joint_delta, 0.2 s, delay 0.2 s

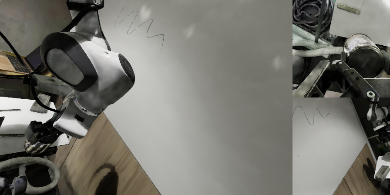R joints -18 -6 -17 -152 13 129 35, 301 -154 154, -13 33 -93, 98 20 -7, 58. Camera 151 -461 509, 84 49 -25, 54 -65 54

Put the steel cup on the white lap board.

R479816519808659135310459
